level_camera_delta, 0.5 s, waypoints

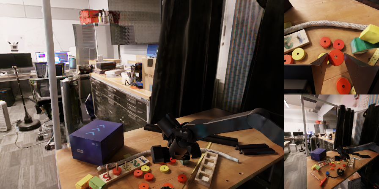R 113 450 637, -10 78 62, 99 0 16, 33. Camera 506, -1 27 96, 100 2 0

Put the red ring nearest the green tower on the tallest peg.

R306465476500454500494
